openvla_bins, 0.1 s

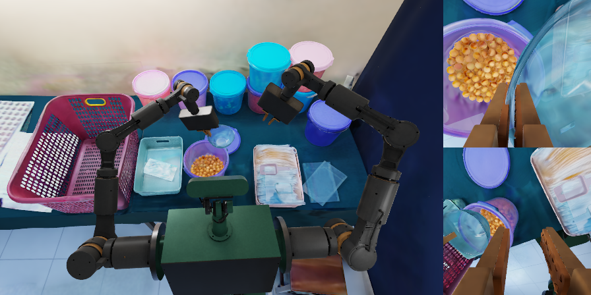R 183 -110 961, -24 45 86, 81 58 -8, 19. L -58 -59 1072, 32 57 76, 93 -5 -35, 2. Camera 1153, -1 -54 -84

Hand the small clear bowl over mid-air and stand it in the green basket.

128 128 128 128 128 128 70 127 128 129 128 129 128 0
